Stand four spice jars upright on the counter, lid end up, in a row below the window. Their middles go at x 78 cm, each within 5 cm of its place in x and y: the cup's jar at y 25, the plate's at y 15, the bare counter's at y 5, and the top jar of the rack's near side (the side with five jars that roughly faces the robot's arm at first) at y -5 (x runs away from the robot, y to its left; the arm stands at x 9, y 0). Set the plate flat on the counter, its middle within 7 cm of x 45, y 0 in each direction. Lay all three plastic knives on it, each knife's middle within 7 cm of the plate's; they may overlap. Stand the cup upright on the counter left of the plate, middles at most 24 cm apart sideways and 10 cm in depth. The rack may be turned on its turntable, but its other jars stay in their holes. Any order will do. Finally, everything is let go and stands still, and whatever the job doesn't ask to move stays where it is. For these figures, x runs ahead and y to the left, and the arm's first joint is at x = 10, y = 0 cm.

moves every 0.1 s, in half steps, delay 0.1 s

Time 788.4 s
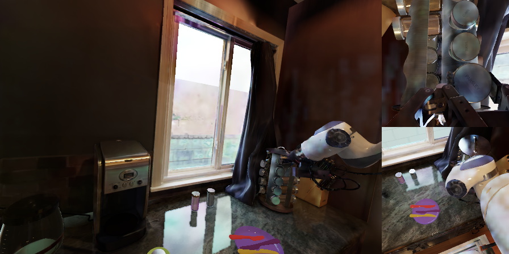C505 R633560447509555583401500511045e648468306

R499496451
R501494457
R502494464
R504492475
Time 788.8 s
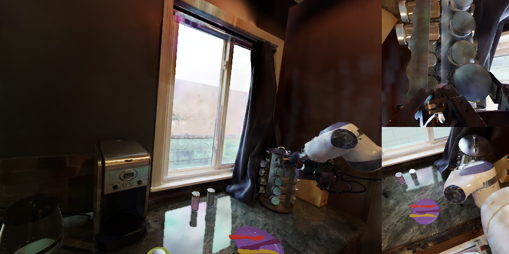C505 R632561442509556583401500511045e649469300

R505488479
R507482483
R509478481
R510478483
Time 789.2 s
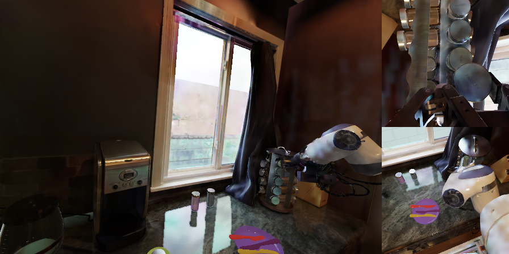C505 R631562438508557582401500510045e649470297

R511478487
R510478493
R509480496
R509480499
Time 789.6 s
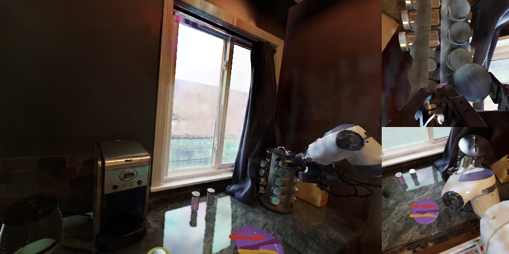C505 R631562436509556582401500511045e649470294

R507484500
R504488499
R502494499
R499500498
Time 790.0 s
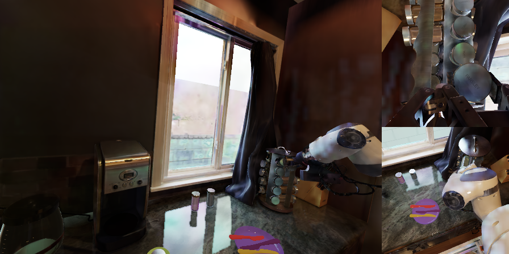C505 R632559437510555583401501511045e649471293

hold
R497504500
hold
hold
